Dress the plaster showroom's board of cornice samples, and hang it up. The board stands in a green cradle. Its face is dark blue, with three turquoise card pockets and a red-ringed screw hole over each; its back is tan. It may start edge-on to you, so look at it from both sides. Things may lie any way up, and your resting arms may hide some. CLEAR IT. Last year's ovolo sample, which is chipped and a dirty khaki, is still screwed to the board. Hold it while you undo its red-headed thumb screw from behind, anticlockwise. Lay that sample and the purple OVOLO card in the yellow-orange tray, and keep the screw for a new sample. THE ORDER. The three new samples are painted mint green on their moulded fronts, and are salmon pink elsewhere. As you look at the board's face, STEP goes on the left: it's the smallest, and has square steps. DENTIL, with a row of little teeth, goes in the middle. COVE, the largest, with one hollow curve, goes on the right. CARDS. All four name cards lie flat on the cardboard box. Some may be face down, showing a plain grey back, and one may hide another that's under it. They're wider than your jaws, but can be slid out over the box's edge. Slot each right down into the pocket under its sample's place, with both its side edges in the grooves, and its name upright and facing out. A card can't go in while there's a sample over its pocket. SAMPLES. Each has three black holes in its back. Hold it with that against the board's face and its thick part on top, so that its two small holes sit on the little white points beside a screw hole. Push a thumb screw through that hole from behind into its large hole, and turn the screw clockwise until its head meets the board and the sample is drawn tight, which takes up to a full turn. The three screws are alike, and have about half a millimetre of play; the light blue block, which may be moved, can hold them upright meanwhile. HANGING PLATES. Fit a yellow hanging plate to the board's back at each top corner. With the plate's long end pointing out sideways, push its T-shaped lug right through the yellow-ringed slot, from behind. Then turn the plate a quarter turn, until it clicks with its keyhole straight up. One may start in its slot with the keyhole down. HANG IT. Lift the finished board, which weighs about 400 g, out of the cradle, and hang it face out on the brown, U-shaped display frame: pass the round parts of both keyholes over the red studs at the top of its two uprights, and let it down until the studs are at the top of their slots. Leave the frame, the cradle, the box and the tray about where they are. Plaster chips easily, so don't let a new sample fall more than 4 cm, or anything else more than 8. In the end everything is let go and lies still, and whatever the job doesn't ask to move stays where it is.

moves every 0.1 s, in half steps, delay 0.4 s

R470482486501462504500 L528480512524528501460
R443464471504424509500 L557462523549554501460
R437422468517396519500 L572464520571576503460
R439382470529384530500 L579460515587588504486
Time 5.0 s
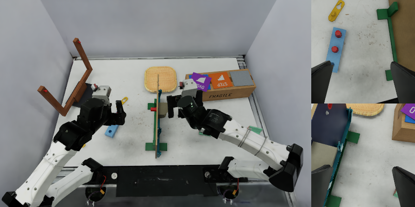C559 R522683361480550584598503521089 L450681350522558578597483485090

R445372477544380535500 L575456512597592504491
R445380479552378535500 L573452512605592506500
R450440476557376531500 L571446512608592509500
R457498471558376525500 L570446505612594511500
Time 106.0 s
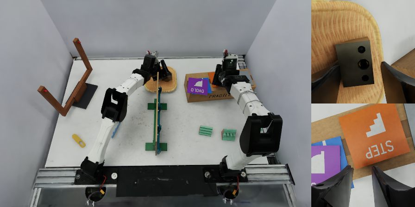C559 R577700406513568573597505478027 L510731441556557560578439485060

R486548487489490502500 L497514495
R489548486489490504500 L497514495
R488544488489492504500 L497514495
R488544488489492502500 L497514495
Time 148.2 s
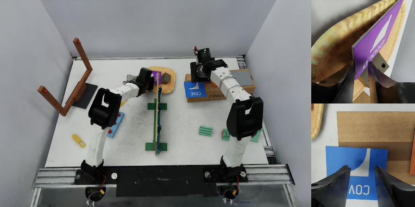C559 R550703409496582558600500507035 L488733429509569572512428568021

R500504502
R500504502
R500504502
R500504502
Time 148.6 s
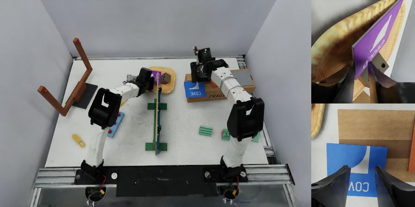C559 R550702408496582557600500508035 L488733429509569572512428568021

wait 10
R504474503512490488505 L498494491
R510446502527480477505 L496486481
R509426487541464465500 L495478473
R507400475553452455500 L491482462
R503386472565446449500 L488494457493498503500
R502384478569444446500 L489510453491500504500
R501392484570444444500 L493518452489500506500
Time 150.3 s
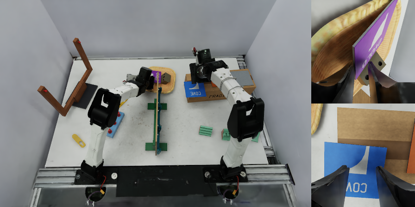C559 R550703408496581559599495514040 L488730429509568573511426567021

R500398488570444444500 L496520448489502506500
R496404491574444445500 L498526457489502506500
R492410488579444448500 L497532465489502506500
R487432483581442448500 L497538473489500506500
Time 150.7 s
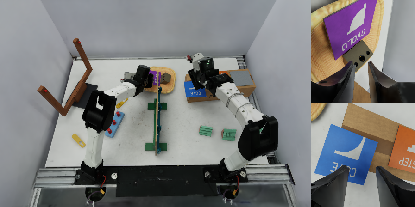C559 R550692400492565576588469535040 L487722427510565575509424564021

R479448480583438449500 L495546475489500506500
R476472475586438447500 L495548475489500506500
R477486473587438448500 L496546477489502506500
R482486468594440447500 L498538481491502504500
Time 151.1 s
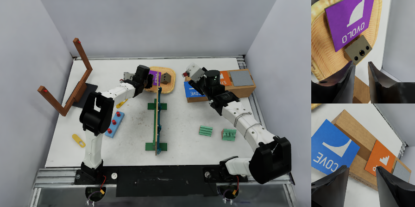C559 R552685394484544588565437543040 L487719424510565575510424564021

R481476462600438448500 L500522490495500503500
R492506466585446451500 L501516494
R504550470564454451500 L501512496
R492562488542464461500 L500510500
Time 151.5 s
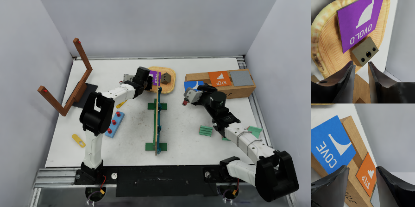C559 R551693388465524591534413536040 L486722422509567573511426567022

R477548506528470473500 L498510500
R468484516531478486500 L498508502
R475454515532484494500 L498508502
R483446513527490499500 L498508502
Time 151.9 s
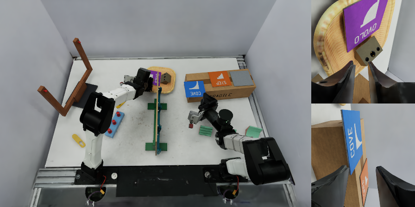C559 R554710382450515585506402521040 L487723421509568573511427567022

R486456511520492500500 L498508500
R488472510512494500500 L498508500
R490478510510494502500 L498508500
R492482511506496501500 L500506502
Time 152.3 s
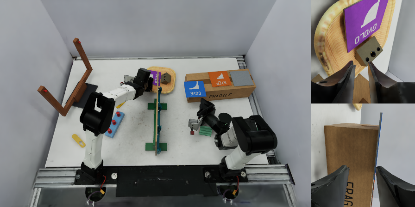C559 R553716382444516581495401516040 L487723421509568573511427567022

R494486511 L500504502
R497490507 L500504502
R497498504 L500504502
hold
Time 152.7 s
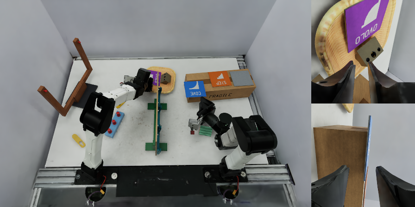C559 R552713382442511581495401510040 L487723420508568572511427567022

hold
hold
L500496502
L500496502
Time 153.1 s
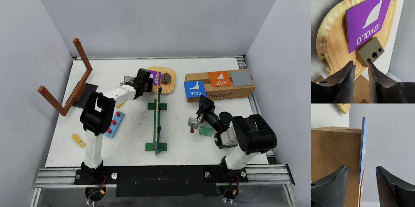C559 R551712384441509580495400508040 L487724420508569572512427568022

L500496502
hold
hold
hold
hold
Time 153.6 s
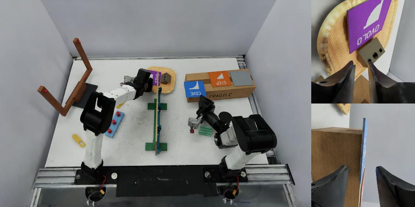C559 R551712383441510580495400508040 L487724420508569572512428568022

hold
R502496500
hold
hold
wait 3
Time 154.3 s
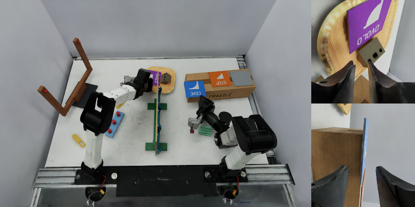C559 R551712383441510580495401509040 L487724420508569572512428568022

R499504506500502500486
R498504512500502500486
R492506521500502500489
R491508525
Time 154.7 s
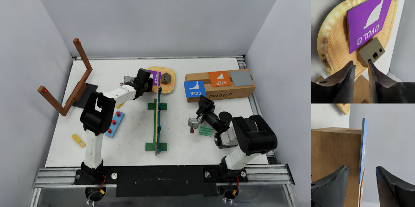C559 R551712383441510580495400508040 L487724420508569572512428568022

R492508521
R495506517
R495502515
R495502517
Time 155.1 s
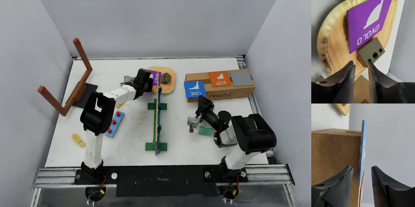C559 R550712385440510580495400508026 L487724420508569572512428568022

R495500515
R495502515
R493502515500502500500
R495504513
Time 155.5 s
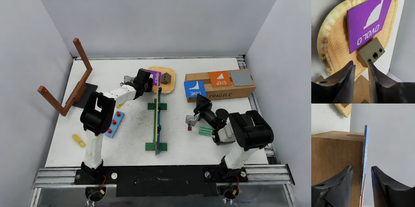C559 R548713388440511580494401509026 L487724420508569572512428568022

R498506508
R502514502
R502516500
R502516500
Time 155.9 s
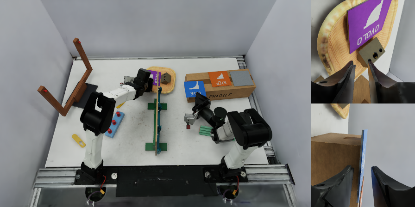C559 R547712390440509580494400508026 L487724420508569572512428568022

R504514501
R502512500
R502506500
hold
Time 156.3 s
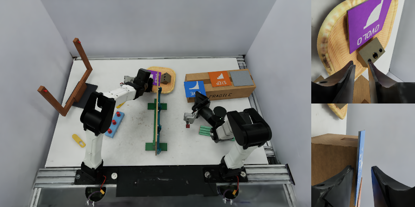C559 R546711390441509580494400507026 L487724420508569572512428568022

R500498500500500500475
R500498500502500500475
R500498500502500500485
R501514496494500499500
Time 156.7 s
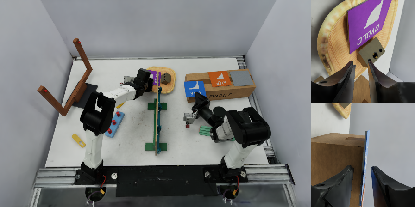C559 R547713391441511580494401509026 L487724420508569572512428568022

R501512496
R501512496
R501512496
R501512496
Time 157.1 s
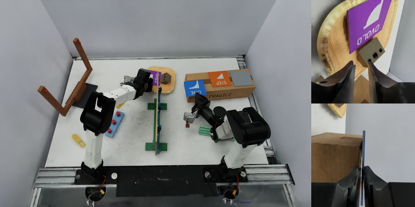C559 R547711391441508581494400506003 L487724420508569572512428568022

R501512496
R501512496
R501512496
R501512496
R501512496
R501512496
R501510496
R501508496
R501508496
R500508498
R500508498
R500508498
R500508498
R500508498
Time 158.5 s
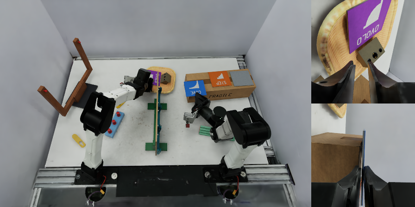C559 R547711391441508580494400506003 L487724420508569572512427568022

R500508498
R500508498
R500508498
R500508498
R500506498
R500506498
R500506498
R500506498
R500506500
R511506496485508503498
R523506494473516505498
R526508493457530514498
R525516495447544522498
R506490501445554534498
R493464507443560542498
R482442507441564552498
R479428502442566558498
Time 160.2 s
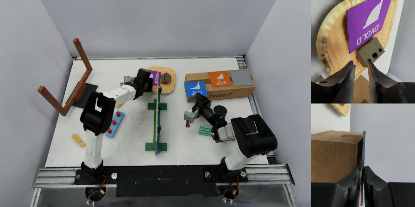C559 R547710389445514582497401515003 L487724421508569572512427568022

R475418501446568561498
R474404499451568562498
R469396500457568565498
R464386505464568569498
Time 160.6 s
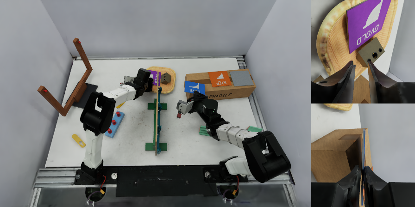C559 R543703389461526588517408535003 L487724421508569572512427568022

R459390512470568570498
R454392516476568571498
R450414517476566571498
R448432518476566571498
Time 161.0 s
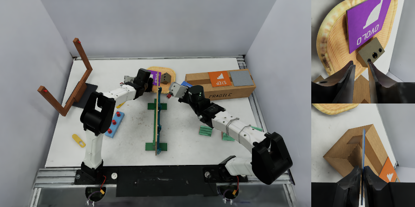C559 R537695389476544587544425550003 L487724421508569572512427568022

R446450518476566571498
R442460517476566571498
R435460520478566571498
R426458524477564575498
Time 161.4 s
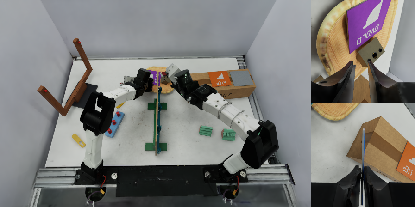C559 R529689389492563577577455545003 L487724421508569572512427568022

R421454540486560575498
R422452556490556571498
R424460555499542559498
R427468551505530546498
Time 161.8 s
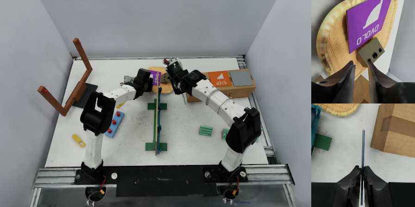C559 R523693389500578563595480524003 L487724421508569572512427568022

R443460540514518535498
R456442540521510530498
R459426543527504530498
R459418545529502528498
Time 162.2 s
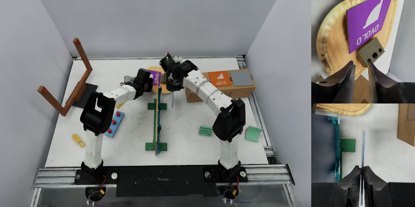C559 R515698391499587550600502499003 L487724421508569572512427568022

R461418545530500526498
R462418548530500524498
R465424544530500524498
R470438537525500519498
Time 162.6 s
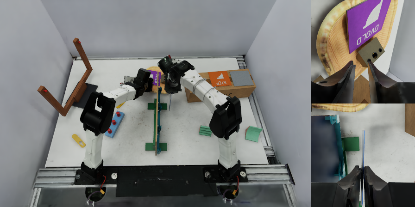C559 R514702391500589545600504492003 L487724421508569572512427568022

R479458526520498514498
R486466520514498511498
R489472514511498508498
R495482507507500503498
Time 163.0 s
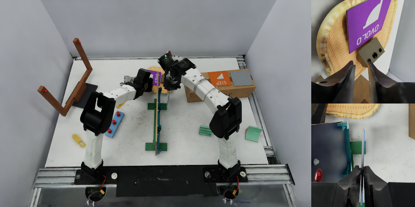C559 R511697394495587550599510492003 L487724421508569572512427568022

R499492504
hold
R502504498
R504506499
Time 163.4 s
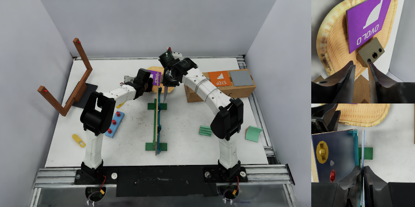C559 R509693396491583555598516493003 L487724421508569572512427568022

R504506499
R504506499
R504504499
R502504498
R502504498
R502504498
R504504499
R504504499
R502506498
R503508493492498500498
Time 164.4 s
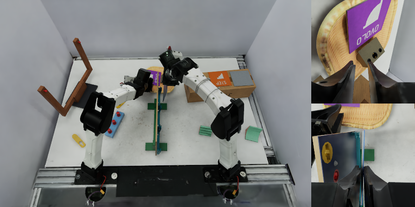C559 R509692397490582557598517493003 L487724421508569572512427568022

R503510486485496503498
R503510486485496503498
R498508491487496504498
R497512495489496504498
R496516497491496502498
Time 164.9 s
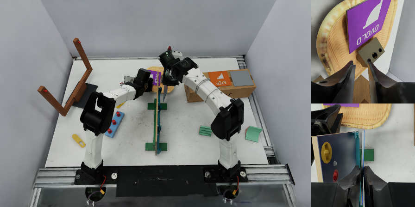C559 R509692396491582556598516493003 L487724421508569572512427568022

R498520500491498502498
R498520500491498502498
R498520500491498502498
R500518502494498501498
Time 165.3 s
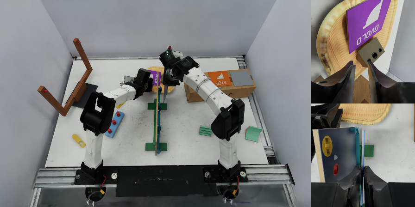C559 R509690395490583555598516494003 L487724421508569572512427568022

R500514502
R500506502
hold
hold
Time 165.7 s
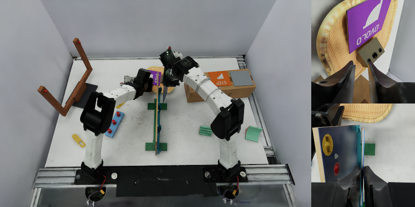C559 R508691394488584552598518494003 L487724421508569572512427568022

hold
R498498500
R496498499
R493498497502498500498
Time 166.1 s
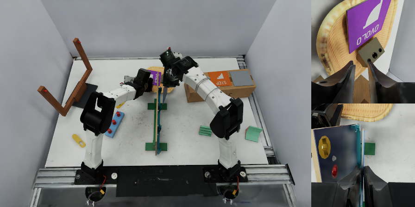C559 R508693395488585551598518494003 L487724421508569572512427568022

R489498494
R487498493502498500498
R485498491502496500498
R482498488
R478498486502494500498
R480498488
R483498491
R489498494
R491498494
R491498494
R491498494
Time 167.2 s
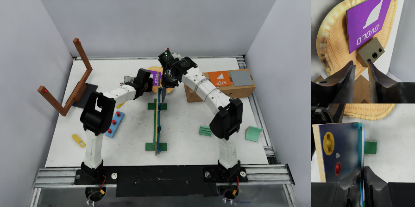C559 R507693394487585551598518496003 L487724421508569572512427568022

R491498494
R493498497
hold
hold
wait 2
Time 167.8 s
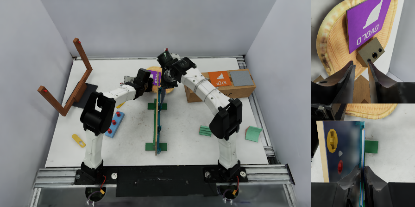C559 R506693393486585551598518497003 L487724421508569572512427568022

R504500499
R504500499
R504498501
R504494501
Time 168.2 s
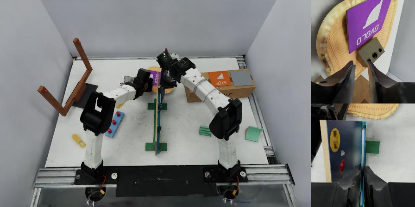C559 R505693393486585551598518498003 L487724421508569572512427568022

R502492500
R502494500
R502494500
R502494500
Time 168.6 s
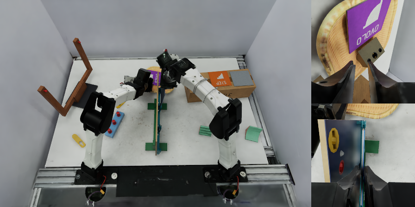C559 R505693393486585551598518498003 L487724421508569572512427568022

R502494500
R502494500
R502496500
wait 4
R500506502
R498510500496500497498
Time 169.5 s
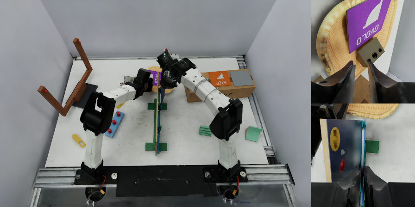C559 R505693393486585551598518498003 L487724421508569572512427568022

R496516499
R496518499
R496518499
R496518499
R496518499
R494518499494500497498
R496518499
R496518499
R496516499
R496512499
R496508497
R496508497
R498508498
R498508498
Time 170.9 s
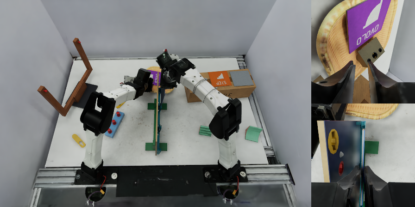C559 R505694393487585551598517497003 L487724421508569572512427568022

R500508498
R500508498
R500508498
R500508498
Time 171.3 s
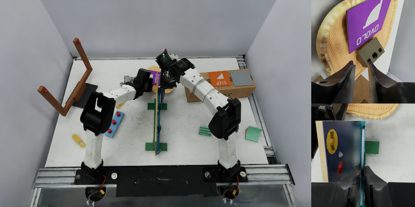C559 R505694393487585551599517497003 L487724421508569572512427568022

R503502496
R505498495498500498498
R503490496500500498498
R503484496
R500484498502500500498
R498484500
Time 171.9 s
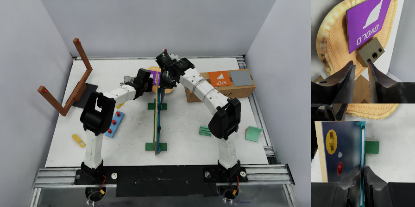C559 R505694393487585550599517497003 L487724421508569572512427568022

R506484499
R510484500
R519488498
R527490497
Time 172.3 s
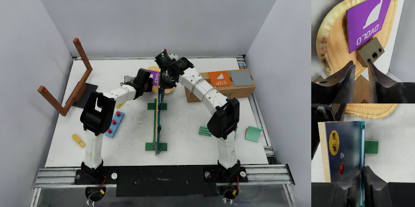C559 R505694393488586550599515497003 L487724421508569572512427568022

R527490497
R526490503502502500498
R525492507500504500498
R525490507
R526490513500506500498
R525490519502506500498
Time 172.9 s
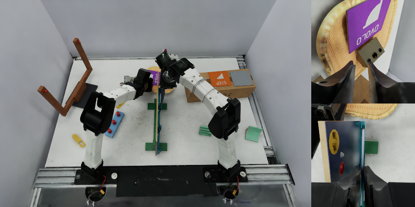C559 R505694393488585551599516497003 L487724421508569572512427568022

R523488521502506500498
R521486520504506501498
R519484518504506503498
R515474515507504503498
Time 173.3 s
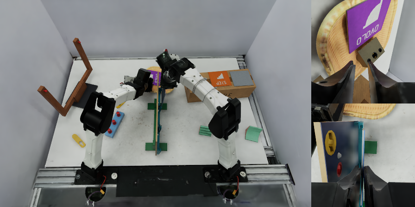C559 R506694393489586550599516496003 L487724421508569572512427568022

R513466515509504506498
R513464515509504506498
R512466512509502506498
R506466509509502506498
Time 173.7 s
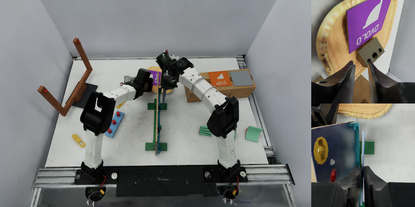C559 R507697394491587548599514494003 L487724421508569572512427568022

R501472504507500503498
R498472502507498503498
R498476502506498503498
R500484500
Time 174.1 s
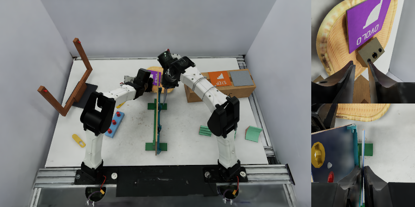C559 R509696395491587549599514492003 L487724421508569572512427568022

R498494500
hold
R500508500
R500508500
